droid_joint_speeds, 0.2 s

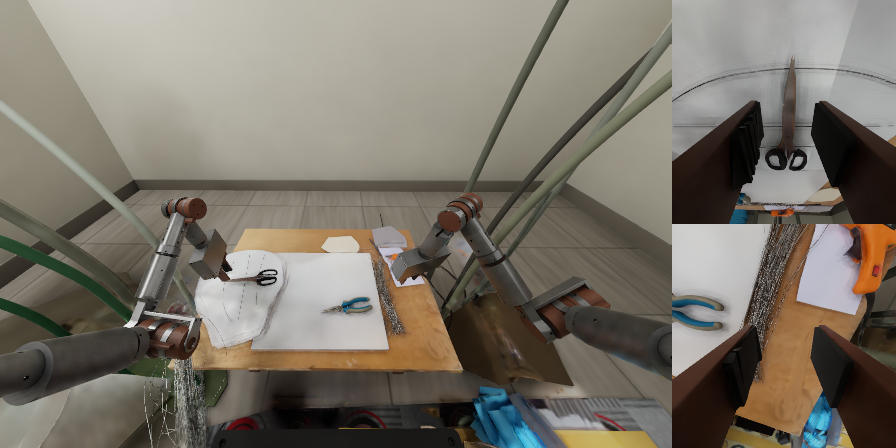R joints -48 71 70 -101 33 116 20, 620 -225 126, 24 10 -97, 36 -93 0, 37. L joints -127 -89 86 -85 -13 118 -114, 681 385 75, 4 -20 -98, 99 16 0, 34. Torso joints 0. Base. Camera 152 2 699, 79 0 -61, 0 -100 0

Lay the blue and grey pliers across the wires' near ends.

[-0.01, -0.03, 0.02, -0.02, 0.02, 0.01, -0.01, 0.50, 0.00, 0.00, 0.00, 0.00, 0.00, 0.00, 0.00, 0.54, 0.000, 0.000, 0.000, -0.01]
